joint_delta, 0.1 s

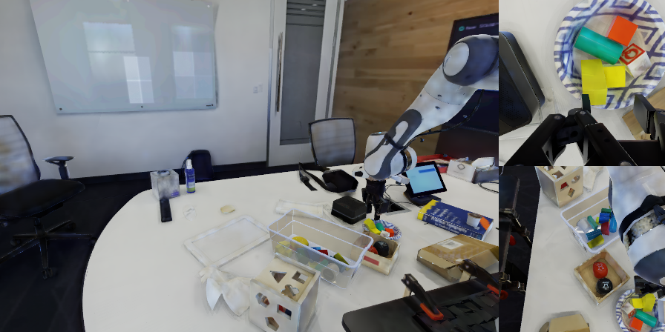R joints -19 47 5 -106 -23 152 -81, 597 -162 104, -2 -12 -99, -99 11 0, 50. Camera -151 621 662, 89 -29 -35, -30 -95 1

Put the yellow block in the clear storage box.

R506536491525493526507499
